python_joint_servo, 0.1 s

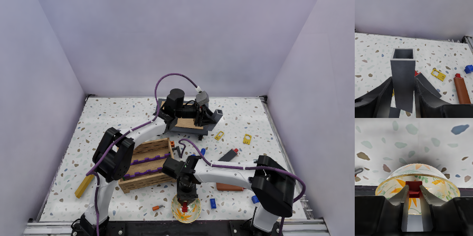R joints 62 101 64 -51 -1 62, 106 -28 44, 0 4 -100, 0 -100 -4, 16. L joints -37 125 99 18 51 3, 400 -157 230, 4 -100 -9, -100 -4 6, 28. Camera -110 21 871, 62 -2 -78, -2 -100 2
right.servo_j([1.086, 1.758, 1.117, -0.892, -0.009, 1.082])
right.gripper.move(0.016)
left.servo_j([-0.647, 2.190, 1.732, 0.320, 0.888, 0.054])
left.gripper.move(0.028)

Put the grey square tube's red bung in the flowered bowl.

right.servo_j([1.087, 1.772, 1.115, -0.914, 0.012, 1.102])
right.gripper.move(0.000)
left.servo_j([-0.651, 2.190, 1.725, 0.336, 0.879, 0.043])
left.gripper.move(0.000)
